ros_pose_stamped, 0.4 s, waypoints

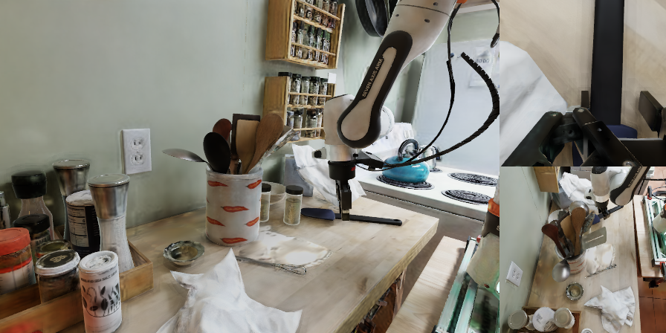R 368 -43 20, -15 -9 -98, -55 83 1, 54. Camera 47 725 338, 67 -71 -23, -72 -69 5
pose: {position: {x: 0.3676, y: -0.0426, z: 0.0198}, orientation: {x: 0.289, y: -0.954, z: 0.022, w: 0.084}}
gripper: {position: 0.0535}

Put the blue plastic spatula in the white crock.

pose: {position: {x: 0.3691, y: -0.0436, z: 0.0187}, orientation: {x: 0.288, y: -0.954, z: 0.022, w: 0.084}}
gripper: {position: 0.0536}
